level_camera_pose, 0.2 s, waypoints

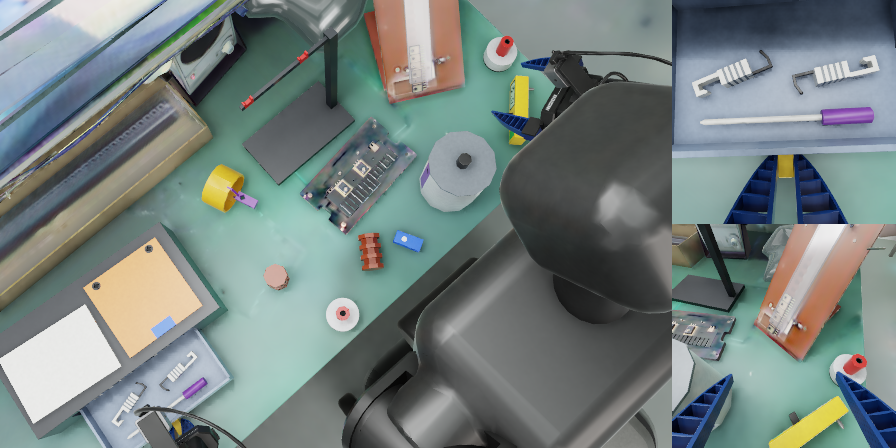R 314 1048 445, -68 59 43, 53 0 85, 102. L -277 1171 -140, -29 88 38, 81 1 59, 14. Camera 1202, 0 98 19, 100 0 0
R579762361432559543553500585102 L431793215471588538581501559014

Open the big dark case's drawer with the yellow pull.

L435793209472589537581500559000
